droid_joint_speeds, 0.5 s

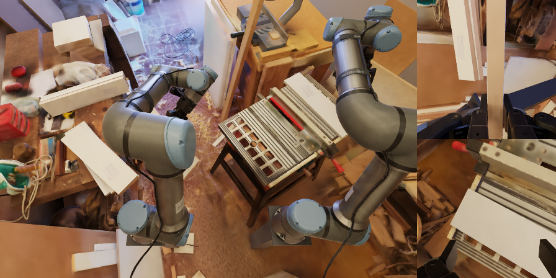R joints -101 -112 -71 -103 84 -160, 532 -576 262, -29 -5 -96, 49 85 -19, 87. L joints -102 -110 -96 -111 121 -65, 390 222 170, -51 63 -59, 37 -46 -81, 17. Camera -151 26 1063, 48 1 -88, 0 -100 -1

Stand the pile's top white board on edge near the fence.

[-0.25, 0.26, -0.36, 0.54, 0.16, 0.47, 0.00, -0.34, 0.08, 0.09, 0.42, -0.47, 0.01, 1.00]
